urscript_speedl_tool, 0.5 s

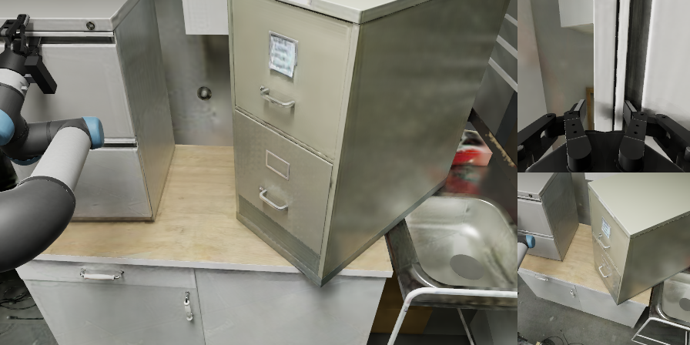R -539 319 965, -1 -39 92, 0 92 39, 50. Camera 976, 0 61 79, 100 0 0

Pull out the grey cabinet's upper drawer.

speedl(in_tool([0.001, -0.017, -0.026, 0.00, 0.00, 0.00]), a=5)
rq_move(106)
